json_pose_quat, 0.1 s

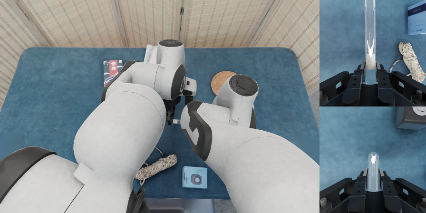R 475 -197 92, 0 -1 -100, -100 9 0, 18. L 494 -29 87, -38 -4 -92, -92 9 38, 18. Camera 230 -7 857, 38 3 -92, 5 -100 -1
{"right": {"position": [0.475, -0.197, 0.092], "rotation": [0.004, 0.676, -0.737, 0.002], "gripper": 0.018}, "left": {"position": [0.494, -0.029, 0.087], "rotation": [0.158, 0.666, -0.719, -0.118], "gripper": 0.018}}

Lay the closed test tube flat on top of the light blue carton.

{"right": {"position": [0.475, -0.194, 0.092], "rotation": [0.003, 0.677, -0.736, 0.002], "gripper": 0.000}, "left": {"position": [0.493, -0.027, 0.087], "rotation": [0.158, 0.667, -0.719, -0.116], "gripper": 0.000}}
